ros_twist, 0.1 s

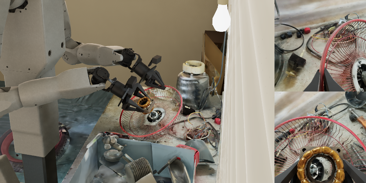R 550 -77 133, 88 5 -47, -18 -88 -43, 62. L 583 95 143, 85 -20 -50, -23 -97 -1, 6. Camera 990 -1649 891, -26 88 -39, 96 29 0

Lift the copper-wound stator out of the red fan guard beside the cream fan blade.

right_twist: {linear: {x: 0.006, y: -0.002, z: -0.010}, angular: {x: 0.00, y: 0.00, z: 0.00}}
right_gripper: {position: 0.021}
left_twist: {linear: {x: 0.000, y: 0.000, z: 0.000}, angular: {x: 0.00, y: 0.00, z: 0.00}}
left_gripper: {position: 0.000}
